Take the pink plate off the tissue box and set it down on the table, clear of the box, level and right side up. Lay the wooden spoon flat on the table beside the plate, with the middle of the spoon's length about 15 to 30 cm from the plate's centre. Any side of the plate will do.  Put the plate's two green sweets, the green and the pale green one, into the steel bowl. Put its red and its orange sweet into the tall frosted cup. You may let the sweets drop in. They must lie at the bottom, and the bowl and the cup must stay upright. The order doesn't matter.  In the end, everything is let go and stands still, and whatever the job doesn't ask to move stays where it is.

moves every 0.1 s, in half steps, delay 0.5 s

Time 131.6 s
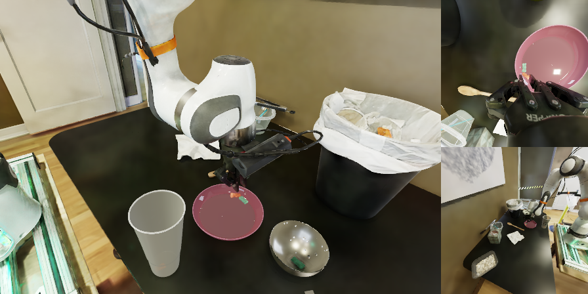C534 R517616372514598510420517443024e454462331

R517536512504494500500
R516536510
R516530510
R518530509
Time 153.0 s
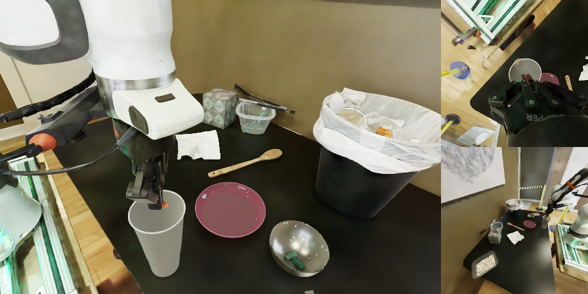C534 R475579321500600501504499600010e386438323

R500482500500500500540
R500466500500500500540
R498436501500500500540
R496410502500500500540
R494380501499500498540
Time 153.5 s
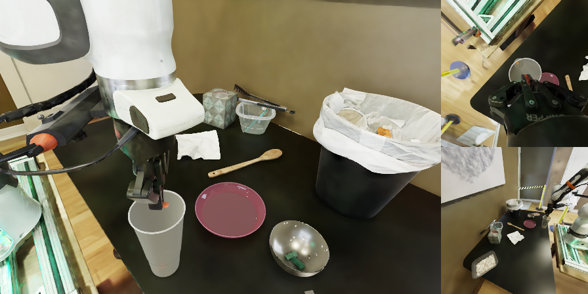C534 R475579321500600501504499600016e386438323

R492360502499500498534
R488392504498500496526
R488432504498500496518
R484472503499500498509
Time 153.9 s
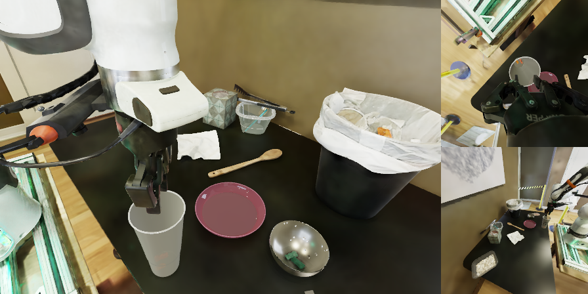C534 R476576321499600501504499600050e383438323

R486494503
R487502504
R487502504
R488502504
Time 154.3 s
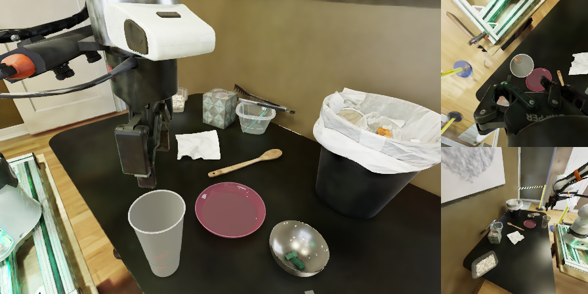C534 R477559321500600501504499600084e370441323

R493500504
R495498503
R496496502
hold
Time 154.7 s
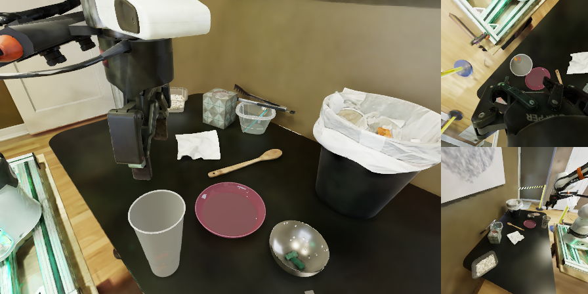C534 R476557321500600502504498600089e367442323

hold
hold
hold
hold
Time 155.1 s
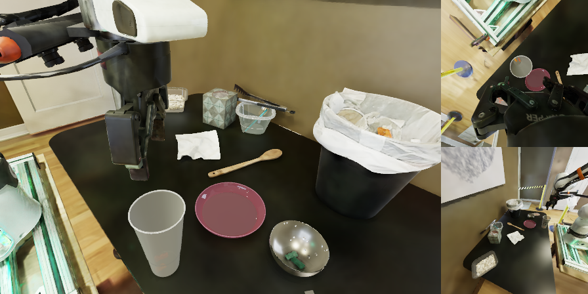C534 R475557321500600501503499600089e366443323

hold
hold
hold
hold
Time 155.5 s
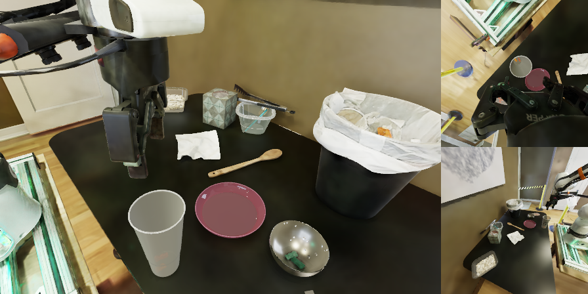C534 R475557321500600501503499600089e365443323

hold
hold
hold
hold
